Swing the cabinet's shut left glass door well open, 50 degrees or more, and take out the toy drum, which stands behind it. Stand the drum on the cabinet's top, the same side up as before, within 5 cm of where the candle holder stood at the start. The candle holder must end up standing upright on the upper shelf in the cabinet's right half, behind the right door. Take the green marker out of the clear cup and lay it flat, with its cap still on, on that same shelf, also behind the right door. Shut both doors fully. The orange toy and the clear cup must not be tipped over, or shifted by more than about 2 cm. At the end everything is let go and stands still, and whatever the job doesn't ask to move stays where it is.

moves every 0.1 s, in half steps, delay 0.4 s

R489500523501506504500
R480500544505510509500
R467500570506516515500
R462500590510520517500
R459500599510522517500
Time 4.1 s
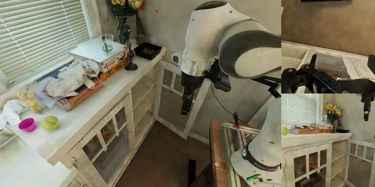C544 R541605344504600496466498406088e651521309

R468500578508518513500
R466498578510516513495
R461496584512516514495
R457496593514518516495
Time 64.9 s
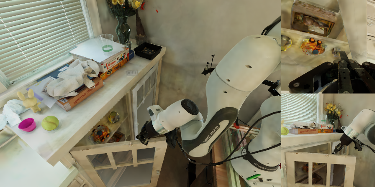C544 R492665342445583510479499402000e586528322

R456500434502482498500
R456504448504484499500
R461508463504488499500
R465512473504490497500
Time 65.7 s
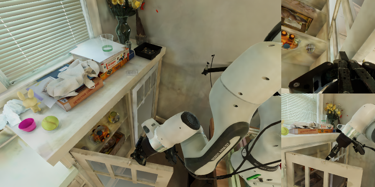C544 R486663318443582501496498400000e586528316

R471516488504492497500
R471516488504494497500
R475518493504494497500
R478518497503496496500
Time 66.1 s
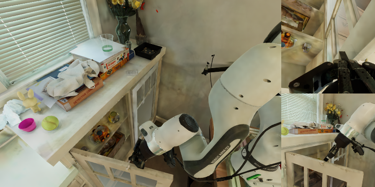C544 R484663315443582500498499400000e585529315

R482518502
R482518502
R484516502
R483516504
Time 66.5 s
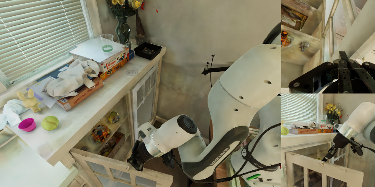C544 R483663313443582499500499400000e585529314

R483514504
R488512502
R492508503
R498502502
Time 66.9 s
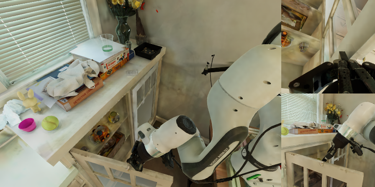C544 R482663313444583499500499400000e584530314

hold
R504496501
R504496501
R504496501
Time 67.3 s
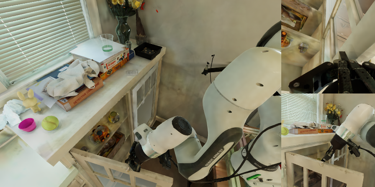C544 R480665313445583499501500400000e582531314

R504496501
R504496501
R504496501
R504496501
R504496501
R508496519500504502500
R511496538501506504500
R515498567501512504514
R517502585501516506509
R517504589501518506506
R511516588501518506508
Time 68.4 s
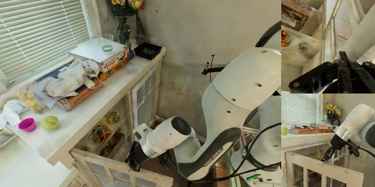C544 R480665314445583500501500400000e581531315

R505528585501516506510
R499538587499518506511
R496536562499512506500
R486546561499512506513
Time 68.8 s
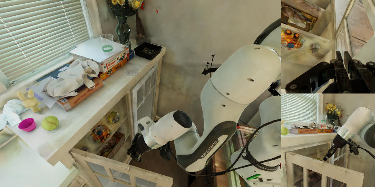C544 R482666326444582504493500400010e581531317

R478552562499514506513
R471562569499516506513
R472554557497514506506
R470558561497514506513
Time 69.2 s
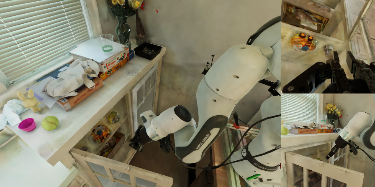C544 R484669338443582509486501401020e579533321

R469562565497516508514
R468566572499516508510
R472558559499514508500
R470562561499514508512
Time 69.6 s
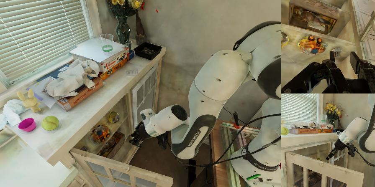C544 R483674346443581512481502402033e574538324

R467562564499514508512
R464566572499514508510e450578540
R468558560499512508500
R460560559499512508511
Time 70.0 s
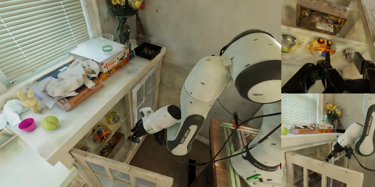C544 R482681356443581516475502403047e568544328

R450562558499510510511
R442566561500510512510
R449558548501508510500
R442560545500508512507
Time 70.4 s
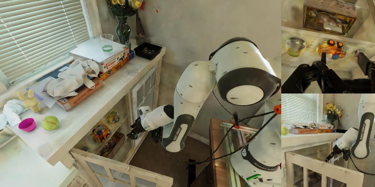C544 R479688367443580520469502405060e562552333

R434562542500508514507
R423564546500508516505
R435556536500508514500
R431558537500506516505
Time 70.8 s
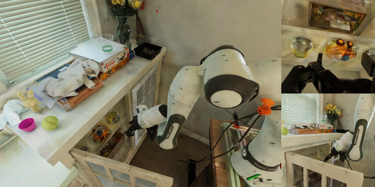C544 R474695376442578523466502406071e558560338

R425558536502506516505
R416558537502506518505
R419560536502506518500
R425558531500506516500
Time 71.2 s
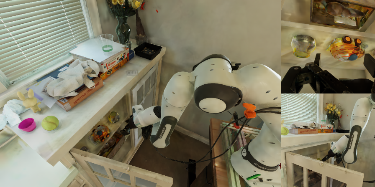C544 R466700382440576525464502407078e555570341

R436554526500506514500
R445548519500506512500
R454544514499506510500
R465538507499504508500e497562508
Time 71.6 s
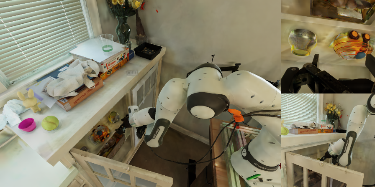C544 R457705388436572527463502407082e552580343

R471534504497504506506
R477532505497504506506
R479532505
R479532505
